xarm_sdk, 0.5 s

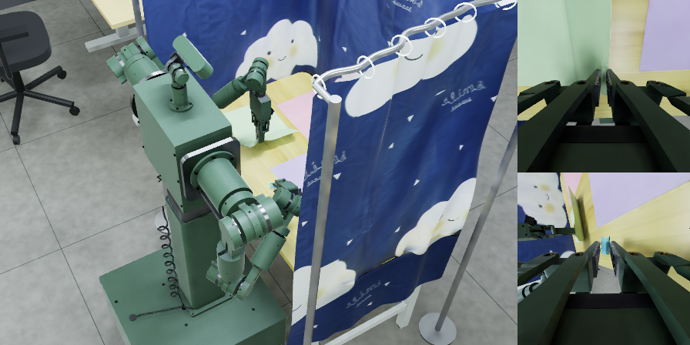R 294 -65 95, 20 79 -58, -14 -56 -82, 17. L 375 192 82, 0 0 -100, -4 -100 0, 8. Camera -506 -1321 1781, 34 59 -73, 87 -50 0
right.set_servo_cartesian([294.3, -65.2, 94.7, -125.2, 0.1, -14.1])
right.set_gripper_position(170)
left.set_servo_cartesian([375.2, 191.9, 82.1, 179.9, 0.0, -2.6])
left.set_gripper_position(83)

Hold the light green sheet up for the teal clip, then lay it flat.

right.set_servo_cartesian([317.2, -18.3, 95.3, -123.3, 0.2, -10.4])
right.set_gripper_position(0)
left.set_servo_cartesian([375.0, 191.9, 82.1, 179.9, 0.0, -2.6])
left.set_gripper_position(0)
